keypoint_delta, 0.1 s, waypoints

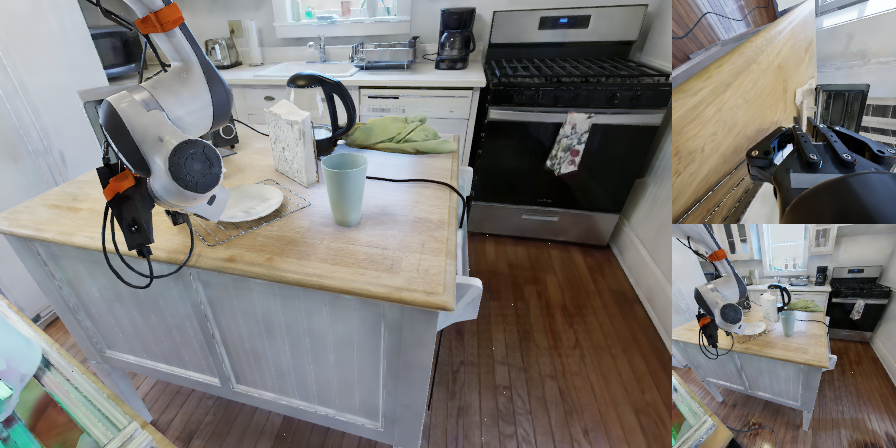R -384 333 660, -56 47 68, -27 -88 39, 20. Camera 383, -3 53 84, 100 5 0

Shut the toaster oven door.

R446493523508506499504507500
